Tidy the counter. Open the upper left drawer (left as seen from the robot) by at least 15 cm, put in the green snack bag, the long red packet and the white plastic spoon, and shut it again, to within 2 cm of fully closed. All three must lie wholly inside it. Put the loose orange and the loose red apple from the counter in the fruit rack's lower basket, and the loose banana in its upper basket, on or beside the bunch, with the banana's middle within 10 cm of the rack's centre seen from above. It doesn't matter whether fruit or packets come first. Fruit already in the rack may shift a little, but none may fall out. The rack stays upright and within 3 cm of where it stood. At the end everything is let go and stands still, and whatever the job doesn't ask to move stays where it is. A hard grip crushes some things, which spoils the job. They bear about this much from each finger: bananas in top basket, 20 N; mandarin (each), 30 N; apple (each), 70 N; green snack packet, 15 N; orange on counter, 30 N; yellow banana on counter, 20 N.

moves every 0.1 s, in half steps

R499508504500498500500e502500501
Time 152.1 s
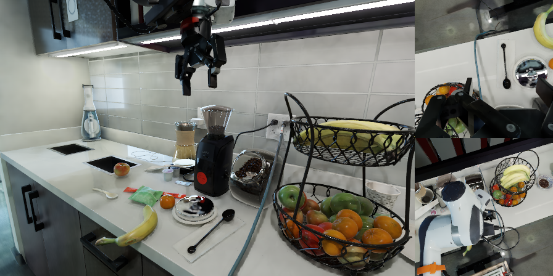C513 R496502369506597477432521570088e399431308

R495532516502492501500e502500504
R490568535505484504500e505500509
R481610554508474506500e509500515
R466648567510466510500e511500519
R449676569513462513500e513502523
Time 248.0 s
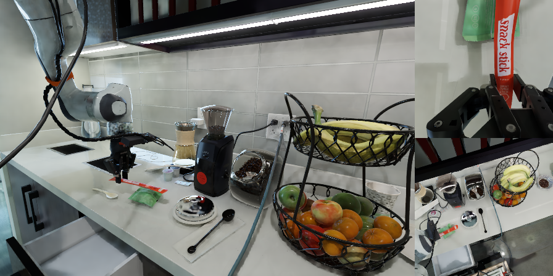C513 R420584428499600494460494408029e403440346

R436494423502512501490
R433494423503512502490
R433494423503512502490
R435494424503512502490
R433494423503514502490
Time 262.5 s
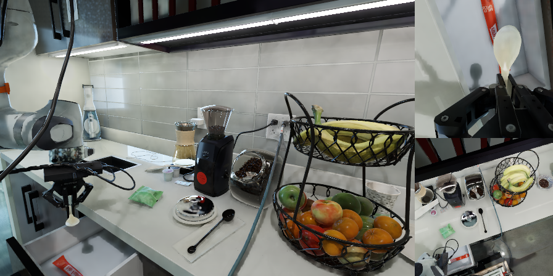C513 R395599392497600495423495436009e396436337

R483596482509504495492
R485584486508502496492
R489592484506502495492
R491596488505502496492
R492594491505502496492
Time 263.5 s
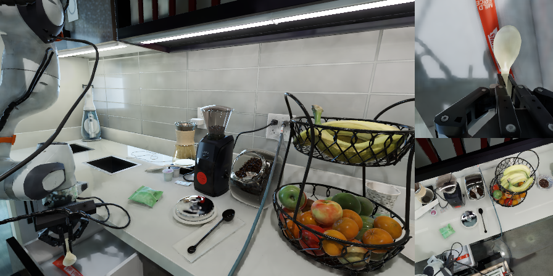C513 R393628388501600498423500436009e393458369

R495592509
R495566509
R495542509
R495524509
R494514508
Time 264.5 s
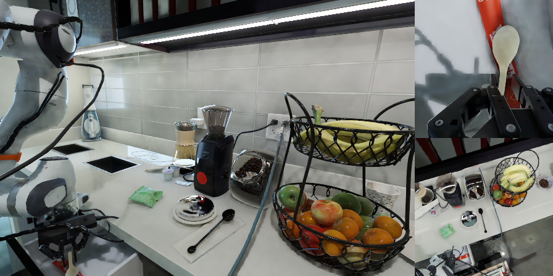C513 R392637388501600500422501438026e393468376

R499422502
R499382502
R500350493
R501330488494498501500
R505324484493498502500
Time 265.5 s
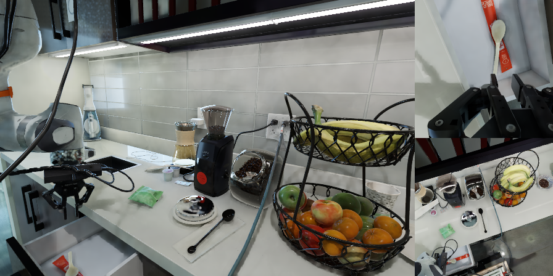C513 R394597395497600494421494439026e396437338

R507428485494496505500
R500462480495496504500
R500482477495496504500
R498490476495496504500
R499490479495498504500
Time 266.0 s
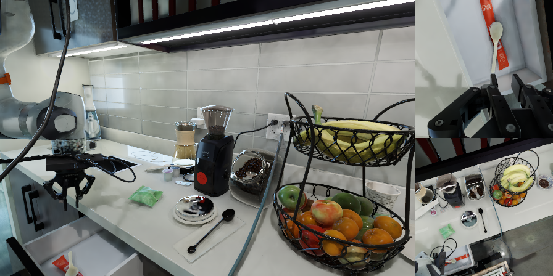C513 R394592395496600492422492438026e396434330

R501488483
R501488488
R500490493
R501492496
hold
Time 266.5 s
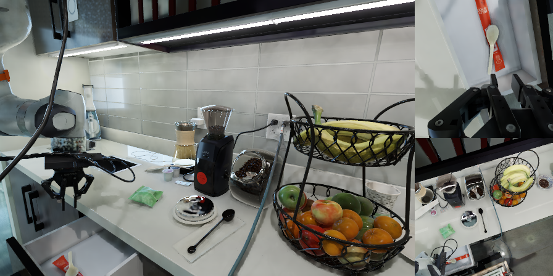C513 R394590393495599491422490438026e396433328

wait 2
R500504503
R499504502
R499504502
R499504502
R499504502
R499504502
R499504502
R504502508500496500500e501502508
R517500523501490498500e503504515
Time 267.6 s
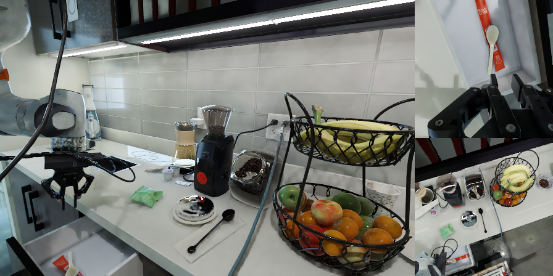C513 R395590393495599491422490438026e396433327

R537496546504482498500e509506525
R562490573504472498500e518510539
R590488597505462496500e528514552
R615486609505456496500e542520560
R632486614505452496500e556524566
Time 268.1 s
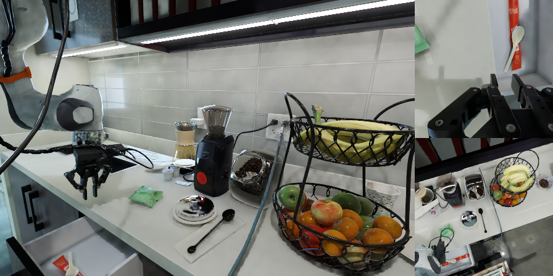C513 R408586405497600495436495423026e400434331

R641486611504450498500e568526562
R642484607504450498500e577528557
R638482599504454498500e580528547
R625482586504458498500e578528537
R603486569504466498500e568524527
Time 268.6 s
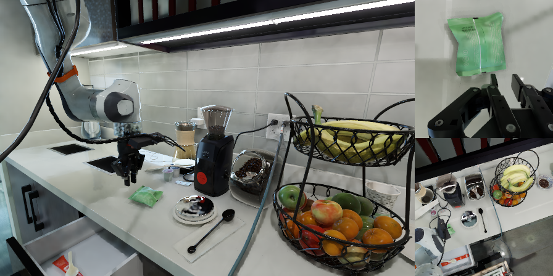C513 R435581420500600499459499409026e410437337

R569492551503476500500e553520520
R535498537501484498500e536514515
R510502526500490500500
R500502520498494499500
R498502516
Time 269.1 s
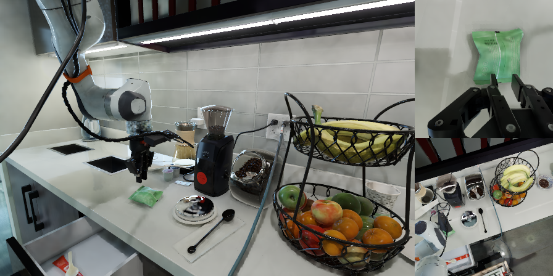C513 R442580424500600500466500406026e415439338

R501500516
R502502514
R503502512
R501504508
R501502506
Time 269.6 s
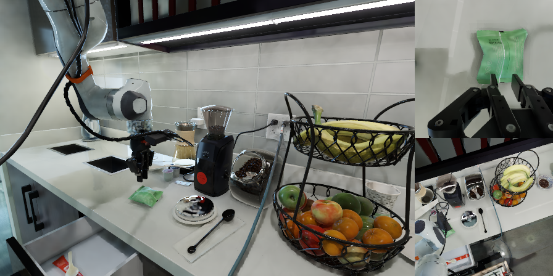C513 R442580426500600500468500405026e416440339

hold
hold
hold
hold
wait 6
R515504519
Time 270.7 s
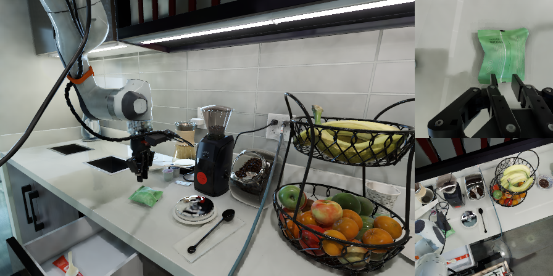C513 R442581426500600500467500406026e417440340

R530508543
R546514565500498500500
R555524580
R551538577
R544546571
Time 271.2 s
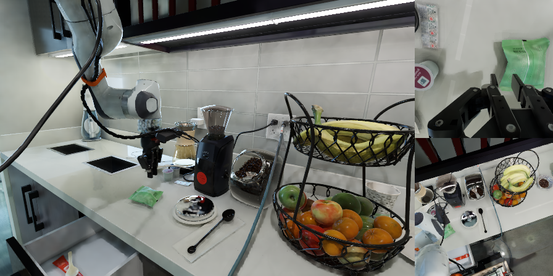C513 R450581436502600500468501405026e422444345

R529558555
R517564541
R509576527
R504584521
R502578517
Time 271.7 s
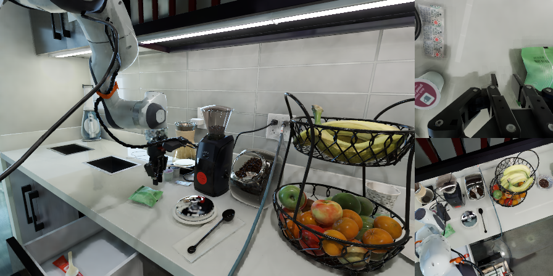C513 R452591440500600498468498405026e429452352

R501568518
R504548518
R504528518506498499500
R503516512506498499500
R501510506507498498500
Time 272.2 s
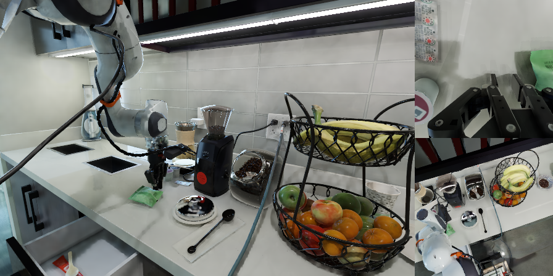C513 R452597440500600498468498405026e431455355

R498510493507500498500
R496510479504504498500
R492510458504510498500
R491506443504516498500
R488500433504520498500
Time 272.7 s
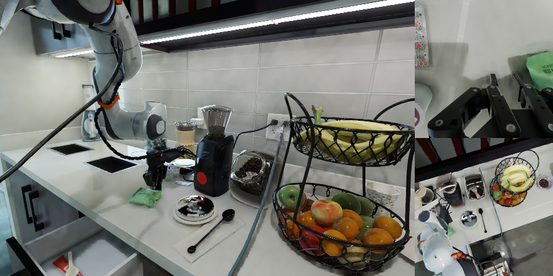C513 R452599437500600499463498407026e431454354

R486498423504524498500
R482496418504524498500
R478496417504526498500
R473496416503526500500
R472496418503526500500
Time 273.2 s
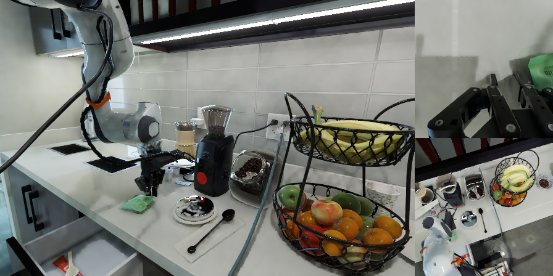C513 R449599426501600498450499413026e427449349

R470496421504524501500
R467496424504522501500
R463496426504516501500
R461496427504512501500
R463496434504508501500
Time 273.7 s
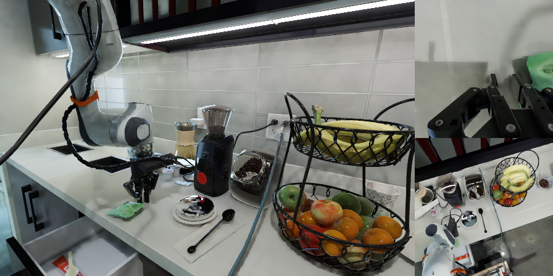C513 R444599415501600498443499418026e424445345

R465496440504506501500
R469496451
R475496460
R480496470
R483496477
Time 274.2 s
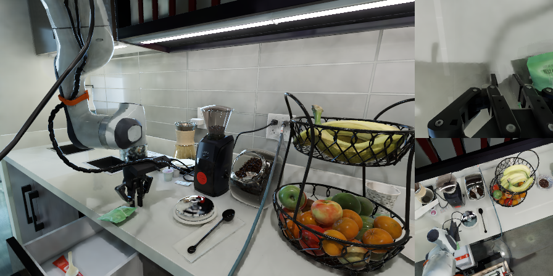C513 R441599409501600498442499419026e421443343

R486496482
R488496486
R492466491
R494436495
R494426495504500495500
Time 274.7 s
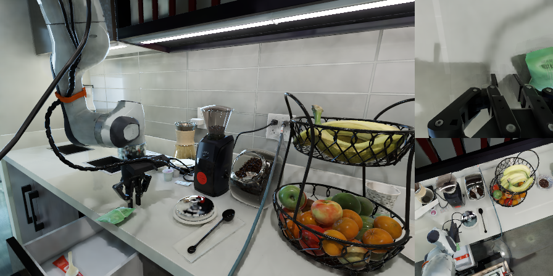C513 R439596409500600500440499420026e419441340

R497428488503498490500
R496448482500496490500
R495470481499498494500
R485486473498500483540
R476496469498502470540
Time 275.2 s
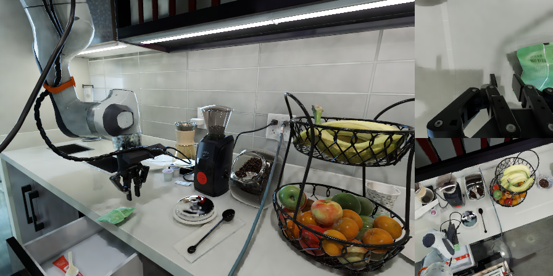C513 R439589408507600500441504419033e412437335

R467500464499502459540
R462498464500502454540
R464496465503502454540
R468494466502502451534
R473492466502502451525
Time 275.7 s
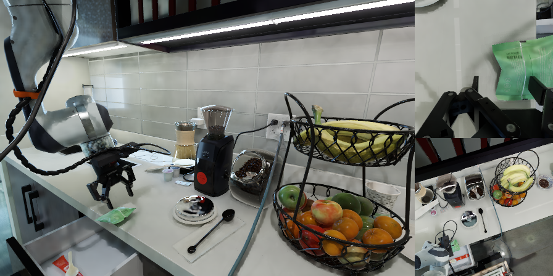C513 R432591401535594498444519419075e407436335

R473492469503502450516
R482490481504500465508
R481492483503500467500
R485494483502500471500
R483498482500500470500
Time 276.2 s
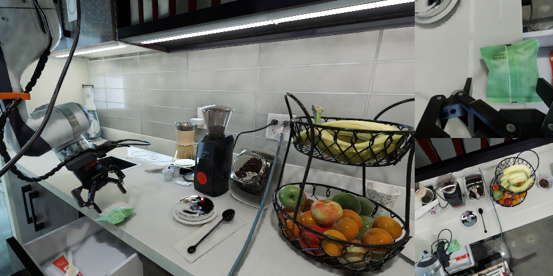C513 R429590397556583498449533421088e402436337

R483502487500498480500
R481506488501498483500
R484510488499498484500
R485510486499498482500
R481512485497498480500
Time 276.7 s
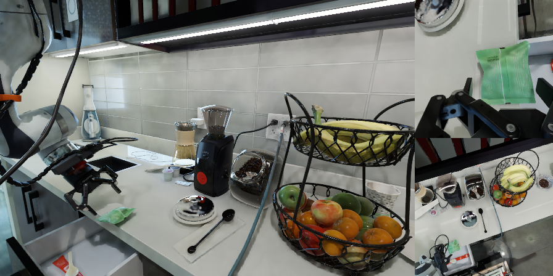C513 R427589394566575498453539421088e400437339

R479512489497498480500
R484512495497498488500
R488512503499498494500
R494512508
R495510509
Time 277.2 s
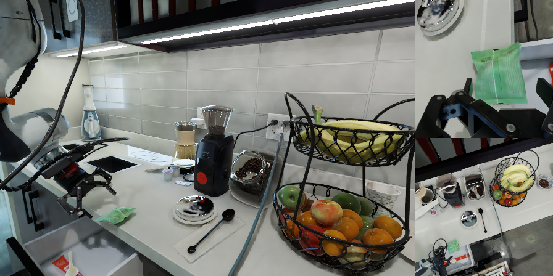C513 R425589392571571497455542421088e399438342

R497510508
R497510508
R495510506
R496508505
R498504503
